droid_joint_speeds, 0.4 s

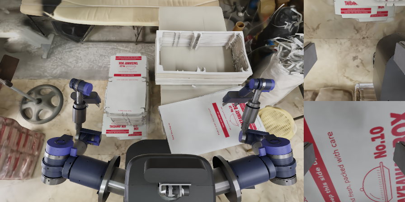R joints 118 -70 -68 -105 13 139 -5, 413 -471 85, 0 0 -100, 1 -100 0, 73. L joints 59 82 -92 -108 -13 140 -20, 407 470 85, -3 -1 -100, 0 -100 1, 72. Camera -11 58 1212, 37 0 -93, 0 -100 -1

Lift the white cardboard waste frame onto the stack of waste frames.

[-0.16, 0.09, 0.47, 0.03, 0.34, 0.01, -0.25, 0.60, 0.15, 0.23, -0.04, -0.06, 0.04, -0.28, -0.12, 0.64]
